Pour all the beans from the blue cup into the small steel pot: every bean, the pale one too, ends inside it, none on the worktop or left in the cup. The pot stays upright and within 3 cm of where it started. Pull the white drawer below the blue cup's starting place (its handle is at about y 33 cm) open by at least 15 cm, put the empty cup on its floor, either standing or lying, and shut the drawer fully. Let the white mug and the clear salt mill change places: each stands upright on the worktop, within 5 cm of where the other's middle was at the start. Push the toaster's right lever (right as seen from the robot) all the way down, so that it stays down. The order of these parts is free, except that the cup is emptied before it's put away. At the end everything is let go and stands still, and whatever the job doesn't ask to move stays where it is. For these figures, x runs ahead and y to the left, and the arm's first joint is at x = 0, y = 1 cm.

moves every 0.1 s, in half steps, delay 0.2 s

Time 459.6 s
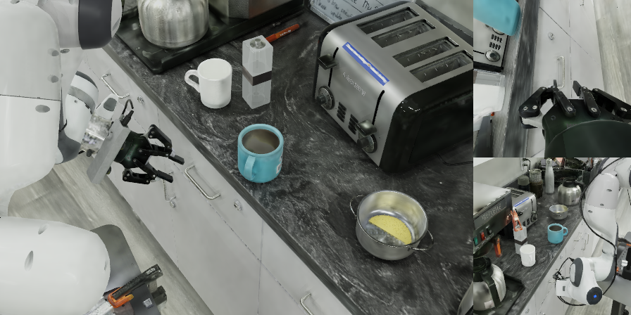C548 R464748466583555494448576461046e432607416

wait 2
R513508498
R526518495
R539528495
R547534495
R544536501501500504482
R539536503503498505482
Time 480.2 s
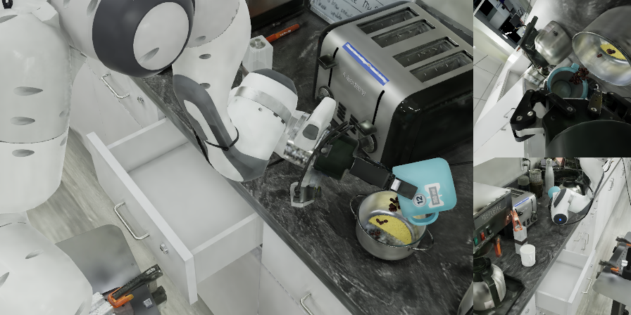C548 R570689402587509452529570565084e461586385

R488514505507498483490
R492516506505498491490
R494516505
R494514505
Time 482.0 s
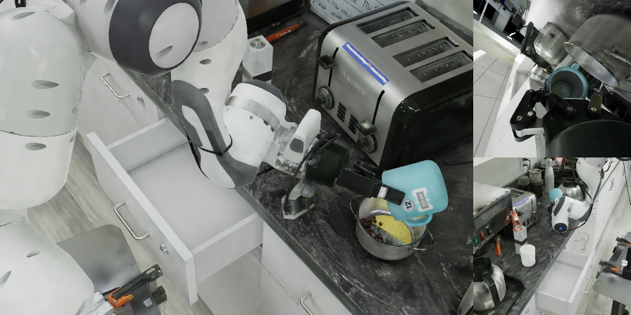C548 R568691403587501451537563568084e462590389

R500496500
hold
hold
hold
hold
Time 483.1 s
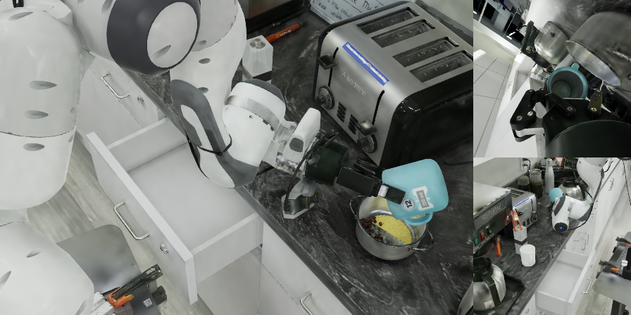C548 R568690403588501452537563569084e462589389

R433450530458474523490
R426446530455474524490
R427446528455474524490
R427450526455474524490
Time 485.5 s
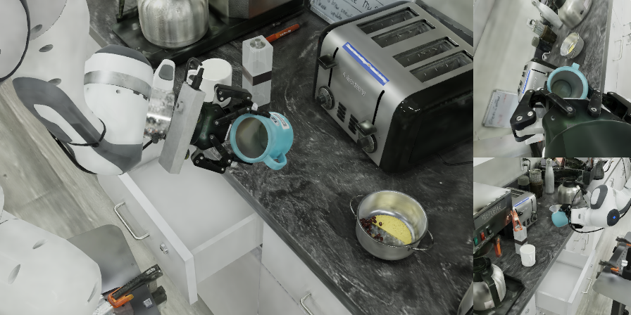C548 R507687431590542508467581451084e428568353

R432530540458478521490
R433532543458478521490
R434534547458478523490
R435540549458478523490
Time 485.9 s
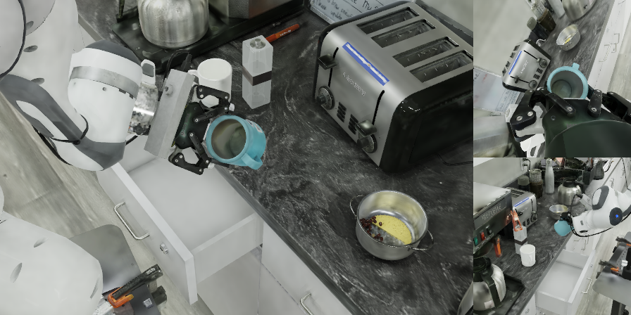C548 R497692434584553509467564430084e427568353

R435546551457478525490
R436550554455478524490
R434554553455478524490
R433556555455478524490
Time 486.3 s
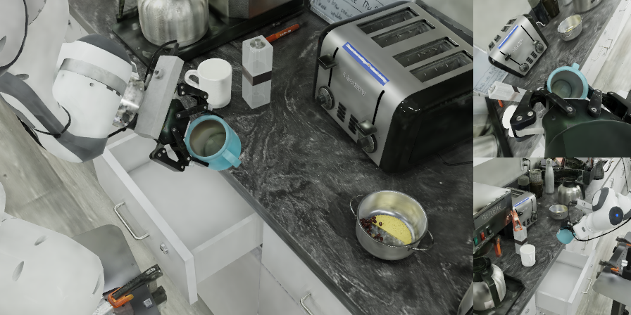C548 R487697437577563507472544415084e427568355

R433558555457478527490
R436564554459480525490
R441568551462482522490
R451580546467486519490
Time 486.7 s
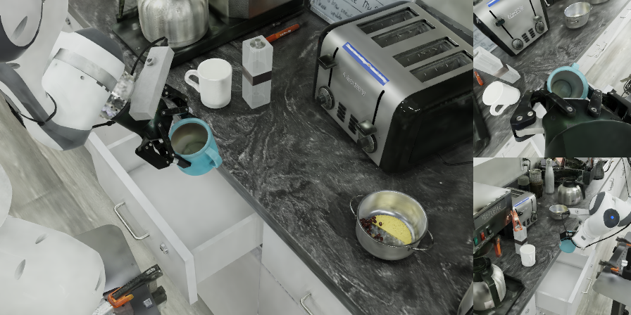C548 R477703442570572502481521404084e429569362

R456588541472490517490
R469602534480494513490
R476610530484498510490
R483588528491500508490
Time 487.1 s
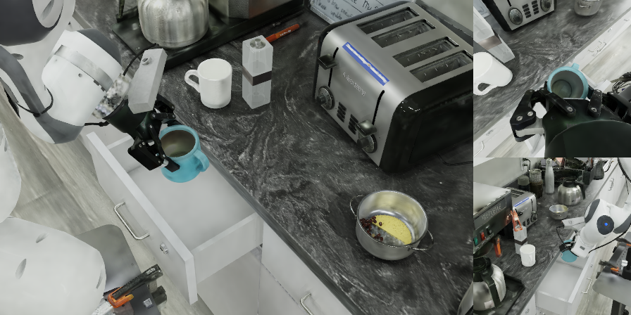C548 R471712445564577497489506401084e431572371

R493590531496502505490
R499594531
R503578530
R510586530
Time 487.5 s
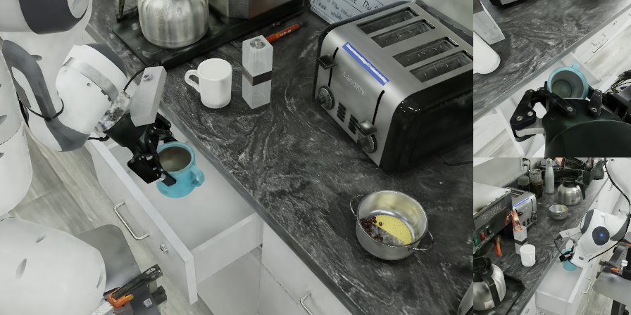C548 R468724445562579494492499400084e435576382

R513592533
R520596537
R522596538
R521580535
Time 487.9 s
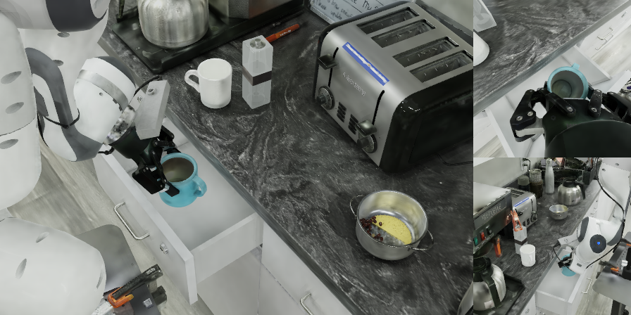C548 R469733447561579494492499400084e438582390

R519572535
R517562534
R516554532
R515550527
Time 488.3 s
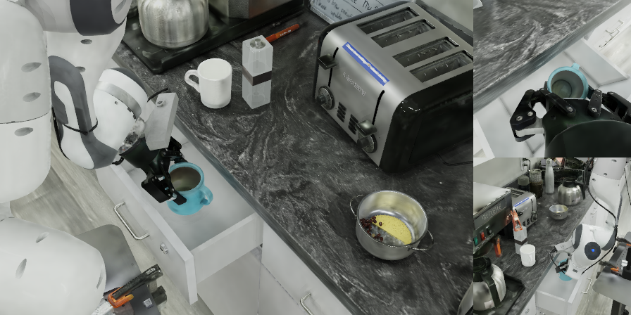C548 R472743449561579494492499400084e441588398

R512544524
R508542521
R507540519
R505540518
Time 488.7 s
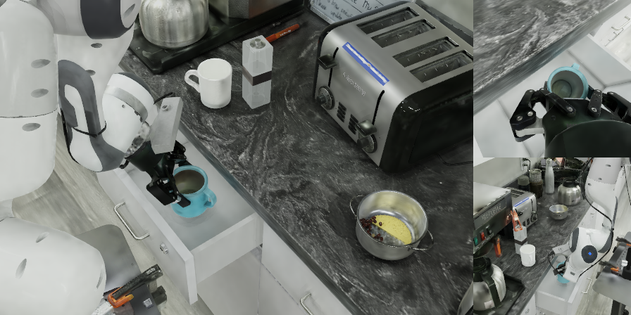C548 R474747451561579494491499400084e443591402

R506540516
R506536516
R506532516
R504526516
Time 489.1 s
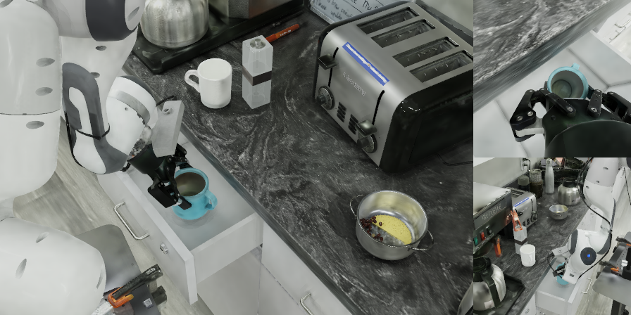C548 R474750451561579494491499400084e443593403

R504522516
R504520514
R504520514
R503520511
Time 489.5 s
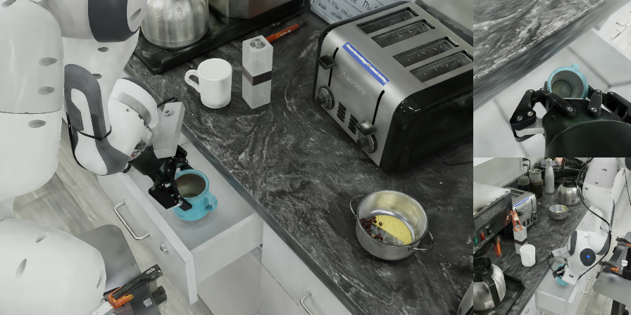C548 R474751451561579494491499400084e443595404

R502516509
R501510504
R499506502
R499506498
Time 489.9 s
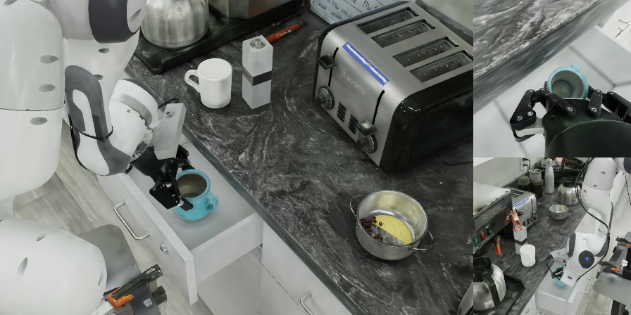C548 R474753453561579494490500401085e443596406

R499506498
R499506498
R499506498
R499506498
R499506498
R499506498
R499506498
R499506498
R499504498499500502514
R499504498
R499504498
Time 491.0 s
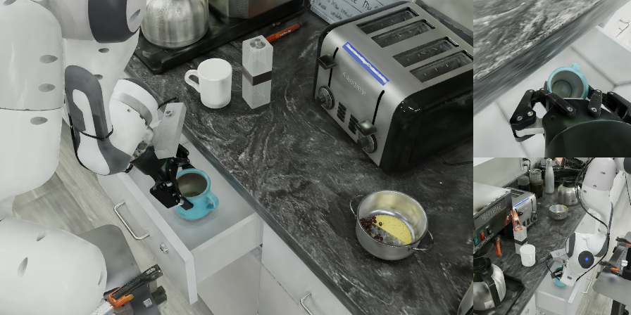C548 R475753453561579494490500401085e443597406

hold
R481462501
R464422502501496498500
R438392490501488498500
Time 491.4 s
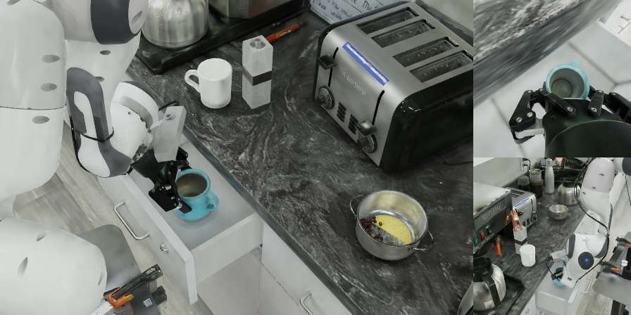C548 R474755453560579493489500401089e443597407

R419368470499478496500
R410356440496464493500
R435380437494470492500
R431386417494466492500
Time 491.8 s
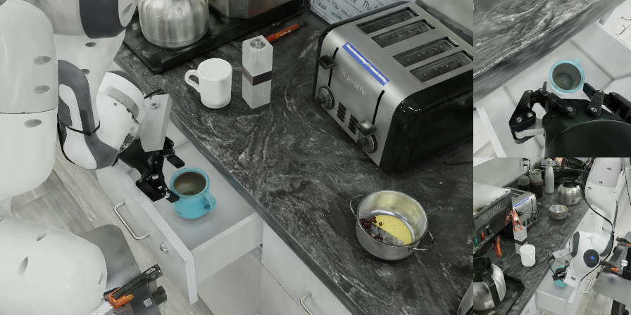C548 R466746456560580499496502400088e440592403

R500500500500500500500
R500500500
R507502504
R504502501
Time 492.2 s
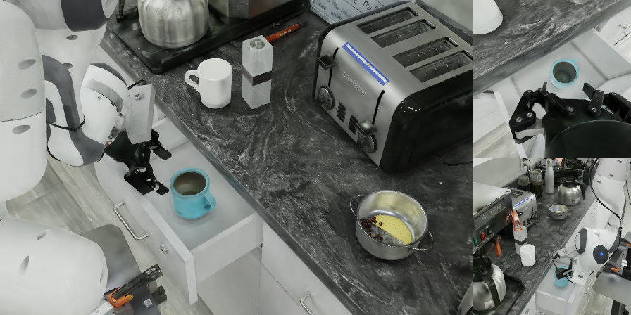C548 R462741456560580504502503400088e437587398

R513506500500500500460
R523512499500500500460
R534516500500500500460
R541516504500500500460
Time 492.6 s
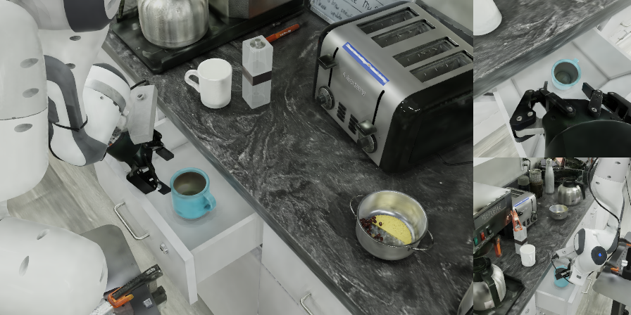C548 R463742456560580503500504400080e438588399

R544510513500500500460
R544510520499500502460
R545510524498498501460
R500500500500500500465
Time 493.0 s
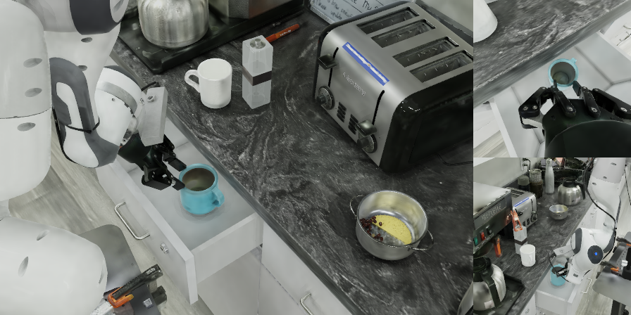C548 R468744457561579503500504400041e439590400

R500500500500500500474
R492498493500500500484
R493494496500500500494
R495490496
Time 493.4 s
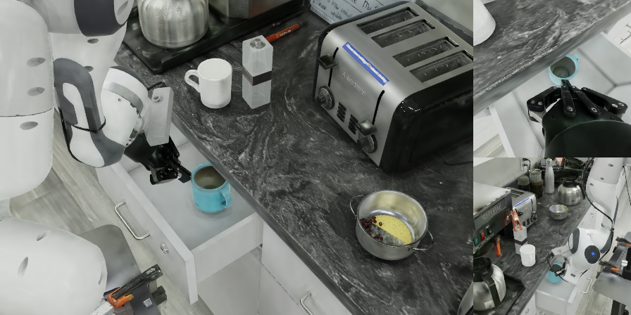C548 R470745458560580503499505400003e440591401

R505488506
R515486513
R525486520
R534488525
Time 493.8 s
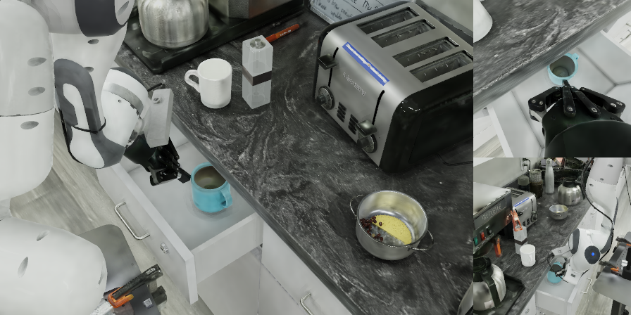C548 R470745458560580503498505400000e441591402

R538490526
R537492524
R534494520496496499500
R523494513496494501500
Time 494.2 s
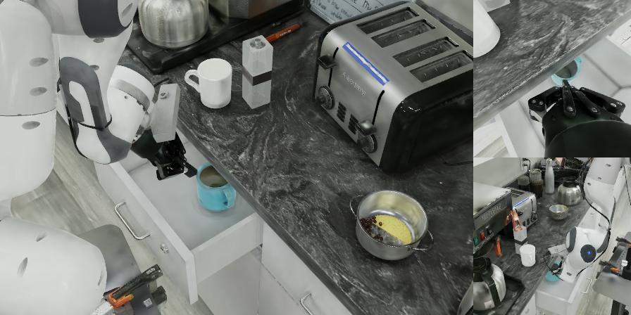C548 R474745461561579503497506400000e442592402

R517496511496494501500
R519494512496496501500
R525492516
R530490519
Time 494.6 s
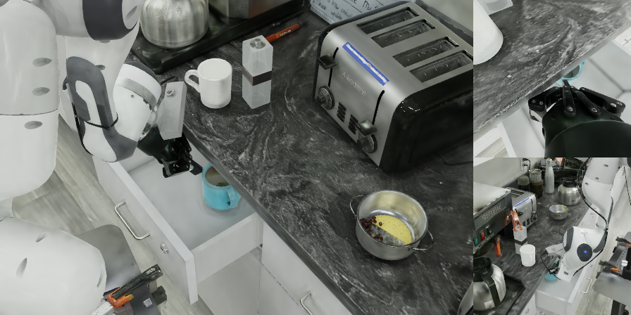C548 R476745463560580503498506400000e443593403

R535488521
R535486521
R535486521
R535484521
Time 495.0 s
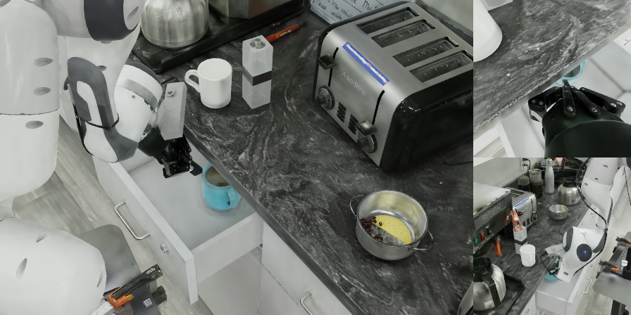C548 R476746463560580503498505400000e443593403

R535484521
R535484521
R535484521
R535484521
R535484521
R535484521
R535484521
R535484521
R535484521
R535484521
R500500500500500500500
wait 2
R502496501
R501492502
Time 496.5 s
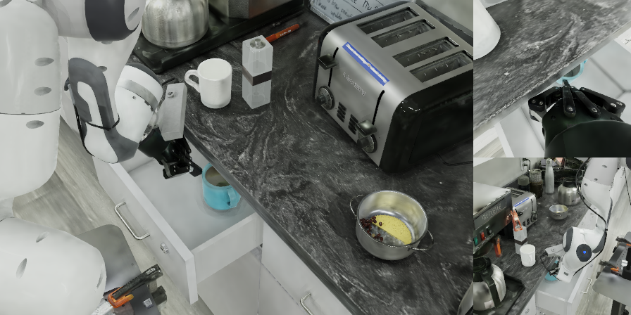C548 R475747463559580503498505400000e443593403

R510488507
R516486511
R521484513
R523484513
R528482517
R534480520
R537480522
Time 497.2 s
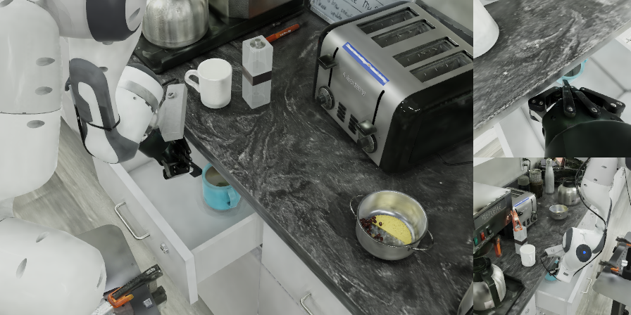C548 R475747463559581503498505400000e444594404

R543478525
R544476526
R544476526
R544476526
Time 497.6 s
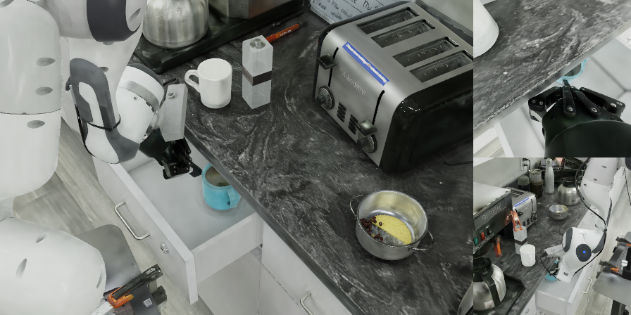C548 R475747463559581503499505400000e444594404

R546476526
R546476526
R546476526
R546476526
R546476526
R546476526
R546476526
R546476526
R546476526
R546476526
R546476526
R500500500500500500500
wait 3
R488488492
R475476484
R463458476
R456442466
R455416455
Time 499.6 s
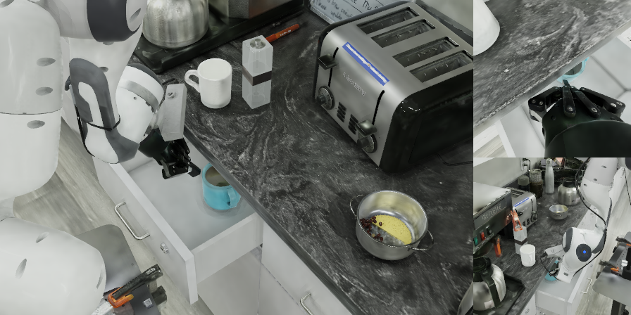C548 R474747463558581504499505400000e443593403

R457396448
R458382439
R457376433495502494500
R445384419493500494500
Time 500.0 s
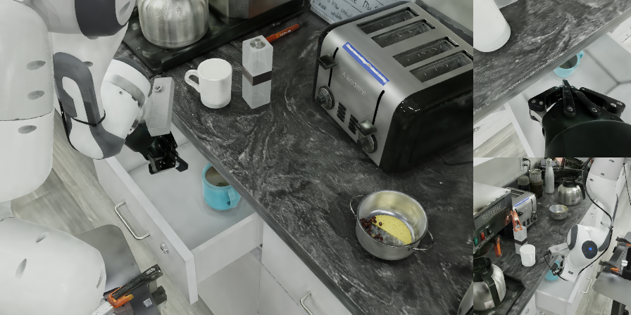C548 R467740462557582505499507400000e441588398

R433394405493498496500
R424414398492492493500
R424430398492484491500
R446448415492486491500
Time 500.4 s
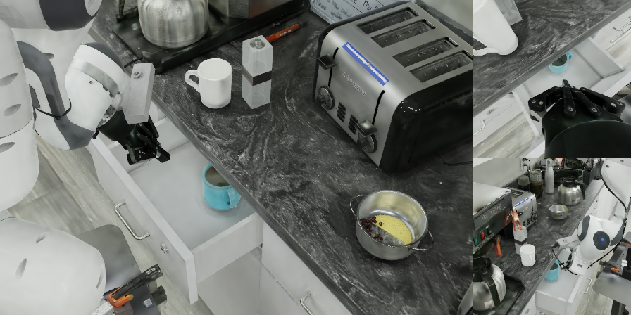C548 R458727456556583506499508400000e435579386

R451464419491476489500
R452476423491466487500
R449488426492458485500
R448496430494454484500
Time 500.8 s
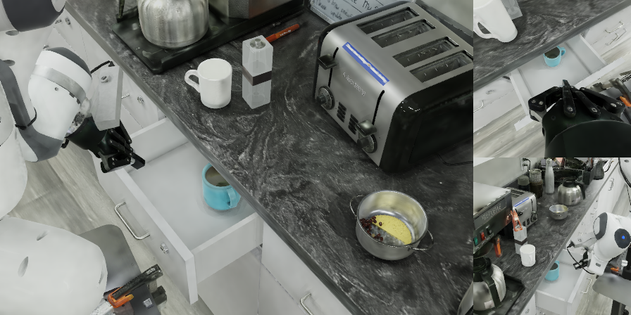C548 R448722447557582510508506401000e429573376

R457514441496460486500
R467530450497466489500
R483548466498478491500
R492562477500488494500
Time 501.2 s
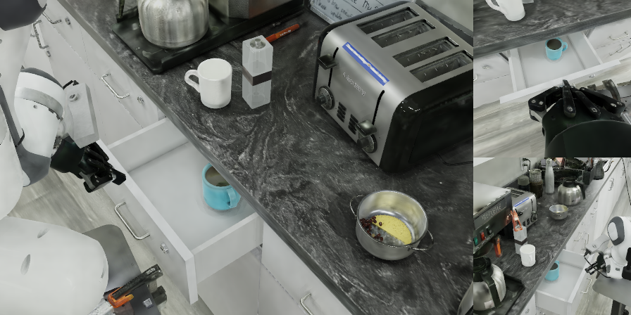C548 R440725439558579520530501405000e426572374

R498566485497494495500
R502562492
R504552501
R507544504
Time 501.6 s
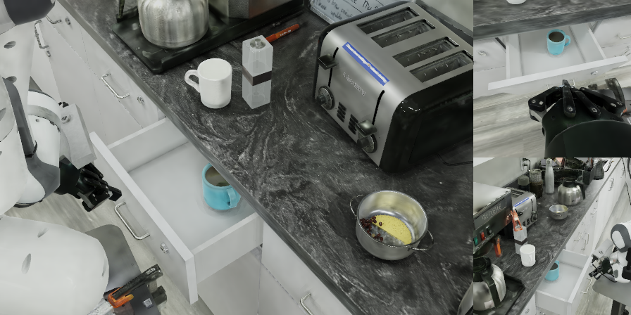C548 R438732435558578524538501407000e426575380

R507534504
R509528505
R508522502502500494500
R508520502502500494500
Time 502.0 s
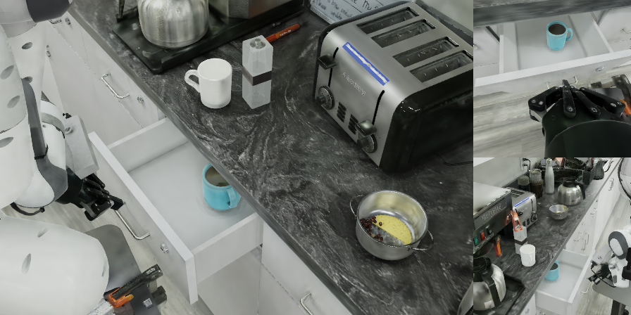C548 R437739435557579524538500408000e428579388

R508518500502500494500
R508516502502500494500
R508510502502500494500
R508504502500500494500
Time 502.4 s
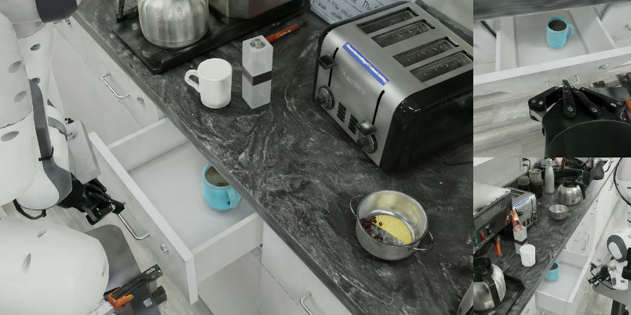C548 R437743435557579524538500407000e429582392

R508500500500500492500
R508496500500500492500
R508496500502500494500
R507496498502500494500
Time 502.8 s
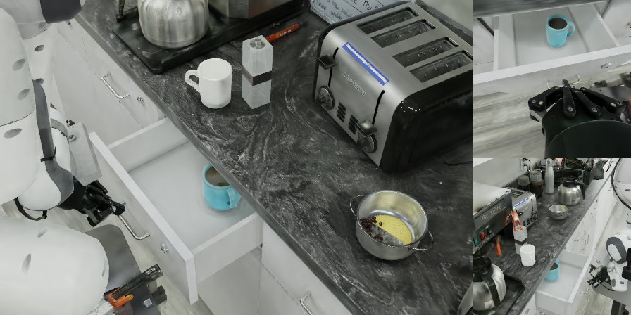C548 R438744436557579523537500407000e429583394

R507496498
R505496497
R503498497
R501498496
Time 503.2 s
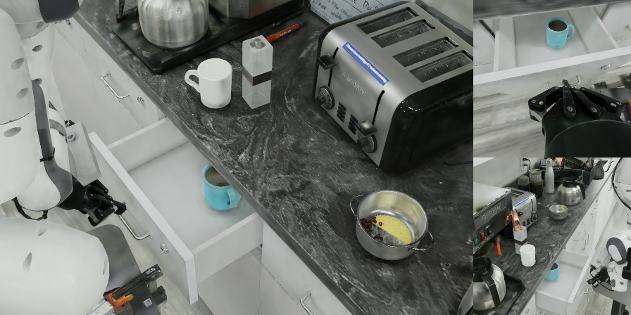C548 R438744436559577524538500407000e429583394

R501500496
R501500496
R501500496
hold
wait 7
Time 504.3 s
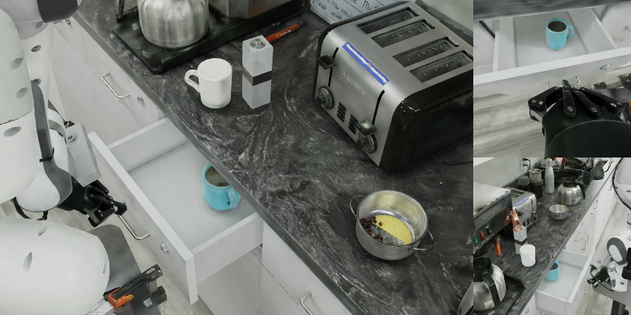C548 R439744436559577524538500407000e429583394

R510500507
R521502515
R529506521
R533508531
R539510539
R541512544
R557510555
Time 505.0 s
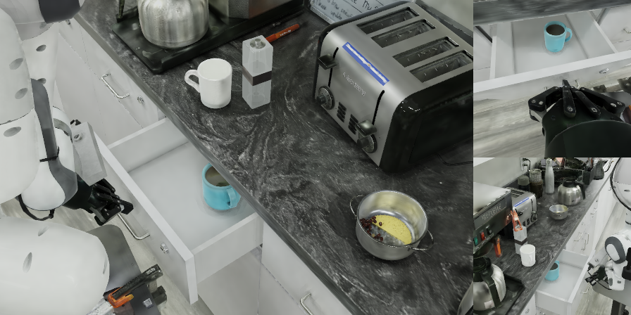C548 R442744436560576523536500407000e430583394

R570510565498496499500
R584508575499498498500
R592508582499500496500
R579508572
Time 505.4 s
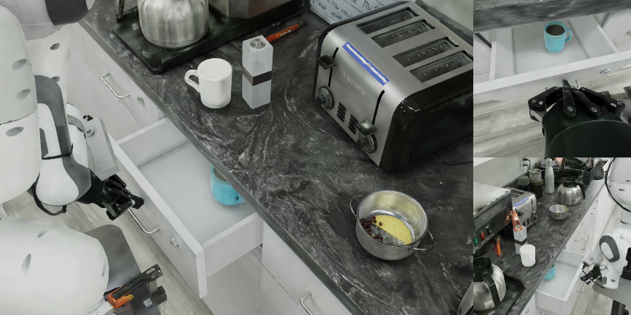C548 R448744441561576524535501406000e432585395

R581508572499500496500
R581508572500500494500
R569508562
R574508566500498494500
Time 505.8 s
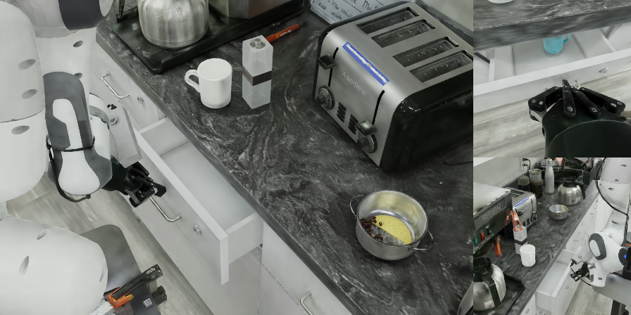C548 R459744449564574522532501405000e436587398

R576506567500498494500
R572506565500498494500
R569506562500496494500
R562506556500496494500
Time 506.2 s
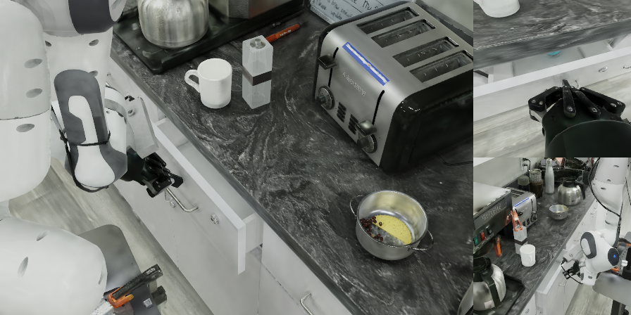C548 R467744455566572521530501405000e439589400

R553506552499494496500
R547506545497494495500
R537506538497494497500
R533506535499494498500
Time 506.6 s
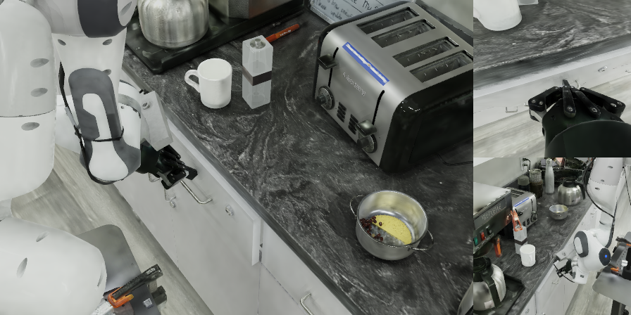C548 R474744460568570521529501404000e441591402

R531506534499494498500
R531506534499494498500
R531506534498494499500
R533504535498494499500
